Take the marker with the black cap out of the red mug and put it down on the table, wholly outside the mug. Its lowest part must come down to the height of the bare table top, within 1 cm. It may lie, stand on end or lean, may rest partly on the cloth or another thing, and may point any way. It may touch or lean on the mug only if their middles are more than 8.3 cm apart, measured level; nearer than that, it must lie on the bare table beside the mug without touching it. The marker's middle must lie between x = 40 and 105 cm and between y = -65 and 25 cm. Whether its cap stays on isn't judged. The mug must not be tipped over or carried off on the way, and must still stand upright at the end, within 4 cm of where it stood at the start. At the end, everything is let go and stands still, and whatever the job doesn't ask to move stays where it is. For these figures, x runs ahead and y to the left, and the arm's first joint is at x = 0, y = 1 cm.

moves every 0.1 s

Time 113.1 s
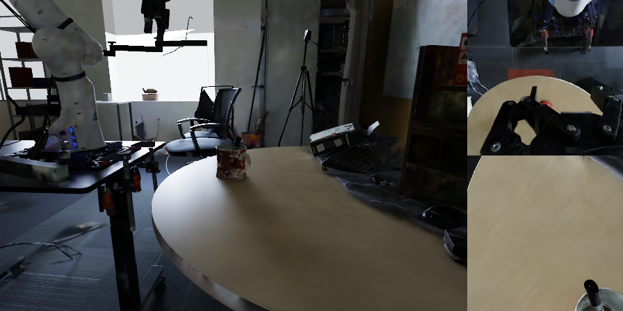C514 R440466481486599492512509599088e333395506

R510506495501495499500
R519511490502491497500
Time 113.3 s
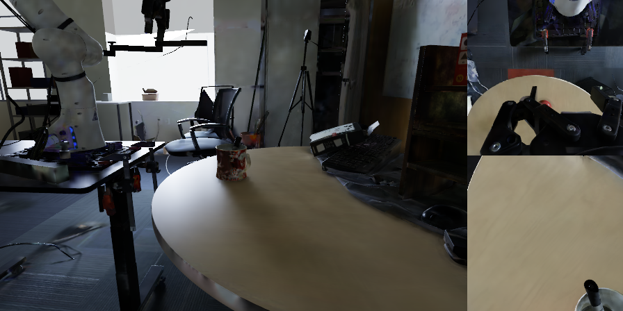C514 R442467481486599492511509599088e333394506

R530518485504486495500
R536523481505483495500
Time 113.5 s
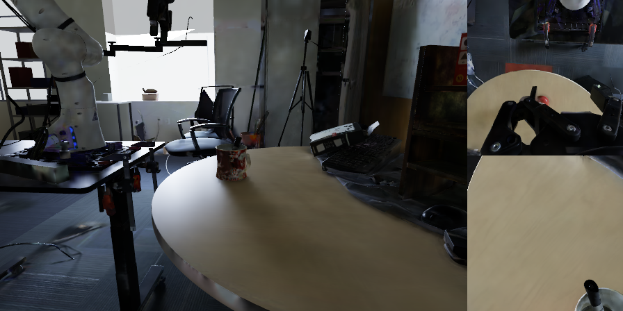C514 R446469479490599494504507600088e335393505

R536523481505482495500
R537524482504481495500
